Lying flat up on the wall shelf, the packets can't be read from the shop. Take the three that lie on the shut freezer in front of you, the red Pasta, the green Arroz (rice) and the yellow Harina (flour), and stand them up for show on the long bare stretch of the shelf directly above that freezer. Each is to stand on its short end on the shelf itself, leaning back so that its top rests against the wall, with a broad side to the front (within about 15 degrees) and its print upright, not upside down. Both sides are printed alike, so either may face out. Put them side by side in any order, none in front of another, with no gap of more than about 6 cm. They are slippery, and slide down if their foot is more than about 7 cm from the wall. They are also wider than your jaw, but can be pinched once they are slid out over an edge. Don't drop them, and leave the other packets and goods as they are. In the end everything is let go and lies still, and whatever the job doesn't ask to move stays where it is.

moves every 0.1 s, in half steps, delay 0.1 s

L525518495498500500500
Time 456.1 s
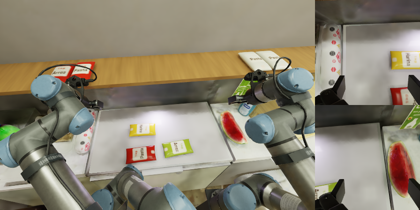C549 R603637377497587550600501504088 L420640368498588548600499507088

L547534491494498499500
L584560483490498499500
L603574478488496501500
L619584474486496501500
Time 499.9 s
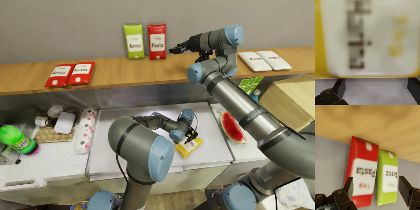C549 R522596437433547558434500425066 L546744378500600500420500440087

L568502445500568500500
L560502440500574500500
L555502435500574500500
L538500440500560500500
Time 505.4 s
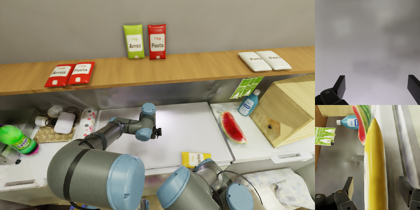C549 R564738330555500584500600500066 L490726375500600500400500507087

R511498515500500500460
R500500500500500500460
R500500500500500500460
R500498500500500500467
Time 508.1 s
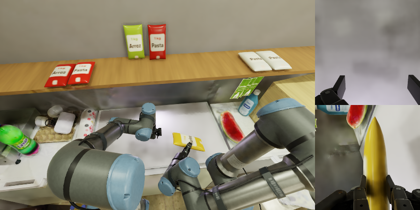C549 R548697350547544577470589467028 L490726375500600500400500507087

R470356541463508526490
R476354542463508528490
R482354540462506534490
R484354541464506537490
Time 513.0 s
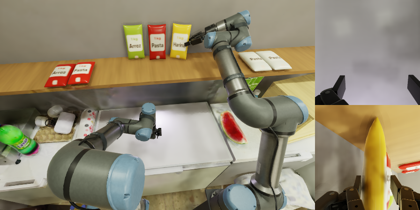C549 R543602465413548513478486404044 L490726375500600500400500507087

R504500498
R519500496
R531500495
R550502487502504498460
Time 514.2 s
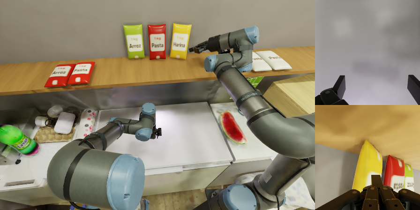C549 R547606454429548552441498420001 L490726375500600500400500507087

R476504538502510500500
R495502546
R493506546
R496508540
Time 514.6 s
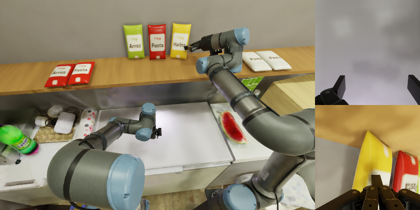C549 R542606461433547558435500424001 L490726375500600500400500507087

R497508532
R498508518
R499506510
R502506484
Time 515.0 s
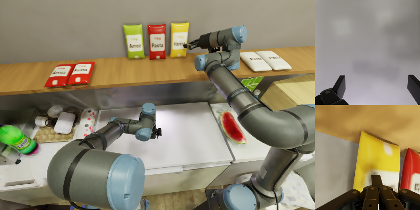C549 R542606466433547558435500424000 L490726375500600500400500507087

R504506464
R517496431500502500540
R527484416500502500540
R549462415500500500540
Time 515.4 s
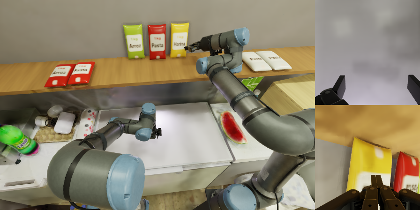C549 R544606458433547558434500425008 L490726375500600500400500507087

R562448426500500500540
R562448442500500500539
R549460453500500500527
R527480477500500500514
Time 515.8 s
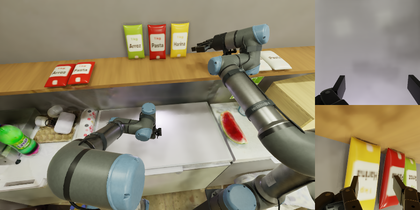C549 R554597445434547558434500425058 L490726375500600500400500507087

R509492491
R498500500
hold
hold
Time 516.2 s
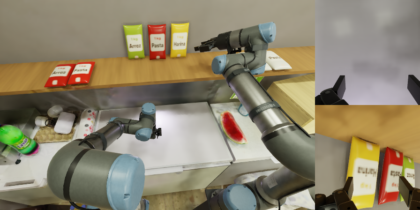C549 R556596443434547558434501425066 L490726375500600500400500507087

hold
hold
hold
hold
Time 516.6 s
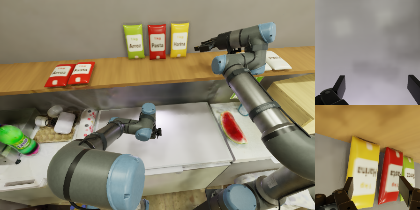C549 R556596443434547558434500425066 L490726375500600500400500507087

hold
hold
hold
hold
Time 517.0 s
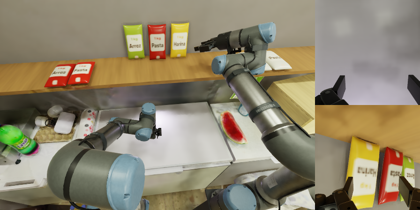C549 R556596443434547558434500425066 L490726375500600500400500507087

hold
hold
hold
hold
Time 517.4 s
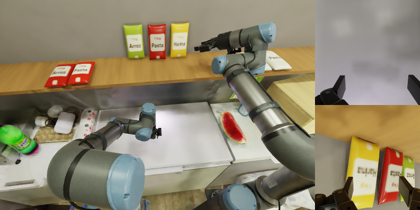C549 R556596443434547558434500425066 L490726375500600500400500507087

done
